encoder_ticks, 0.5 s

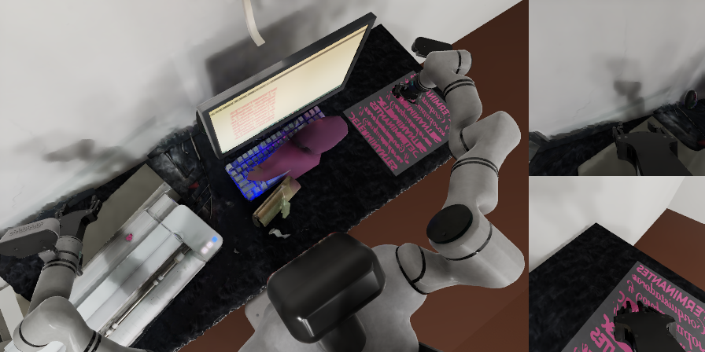R joints 26 72 -88 -30 -126 -62 196, 345 -638 15, 21 -25 -94, -76 -65 0, 21. L joints -24 -106 53 92 137 77 -151, 512 330 170, 78 -20 -60, -27 -96 -3, 64. Camera 127 49 934, 25 -17 -95, -55 -83 0
2348,2872,1049,1707,618,1343,4276,21,1775,842,2652,3100,3607,2929,331,64

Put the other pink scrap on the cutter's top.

2216,2893,1028,1458,541,1382,4437,0,1775,842,2652,3100,3607,2929,331,64
